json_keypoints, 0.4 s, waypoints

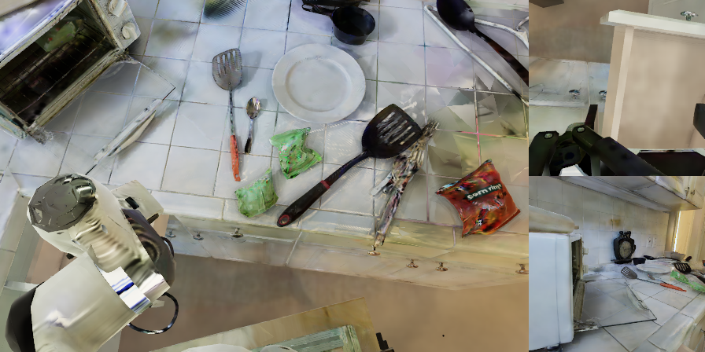R 312 170 38, 2 14 -99, 22 97 14, 87. Camera 150 -62 755, 33 -8 -94, -23 -97 0
{"arm": {"points": [309.6, 153.1, 156.9, 299.9, 118.5, 30.5, 323.2, 221.8, 45.7]}}

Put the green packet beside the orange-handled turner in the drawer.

{"arm": {"points": [371.2, 13.4, 212.2, 376.6, -29.7, 88.2, 382.0, 76.8, 97.6]}}
